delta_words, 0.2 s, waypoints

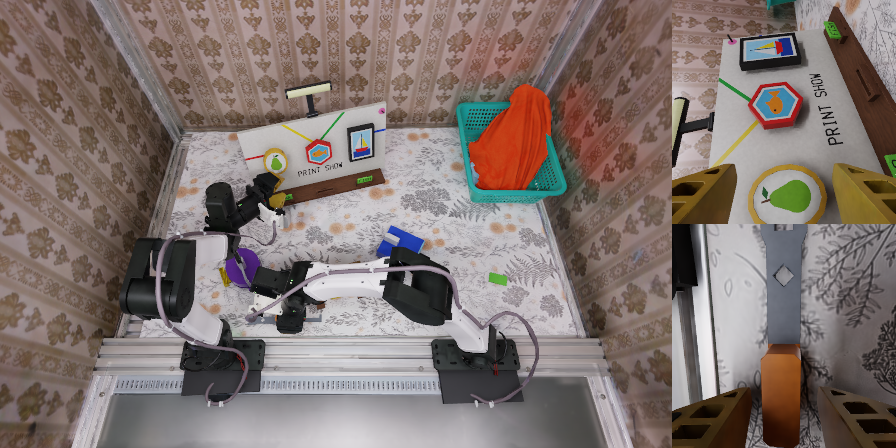R -144 933 256, -25 97 -7, -1 7 100, 37. L -164 790 559, 67 20 71, -7 97 -21, 54. Camera 949, -2 87 49, 100 3 0

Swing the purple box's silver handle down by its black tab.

R right 10 up 40 tipright 1 open 1 L left 30 down 15 near 35 tipnear 20 ccw 8 tipright 1 open 1
